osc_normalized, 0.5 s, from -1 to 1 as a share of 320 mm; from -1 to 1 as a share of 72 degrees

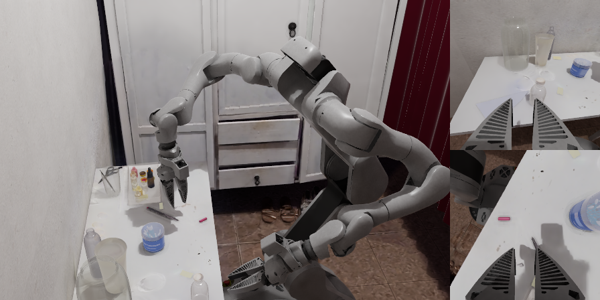R 341 -257 71, -6 10 -99, 98 20 -4, 39. L 339 230 138, 76 -35 -55, -42 -91 0, 41. Base. Camera 771 1147 1299, -33 -76 -56, -91 40 0

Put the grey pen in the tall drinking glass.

[0.028, 0.003, 0.000, -0.098, -0.038, 0.178, 0.32, 0.000, 0.000, 0.000, 0.000, 0.000, 0.000, 0.29, 0.000, 0.000, 0.000]
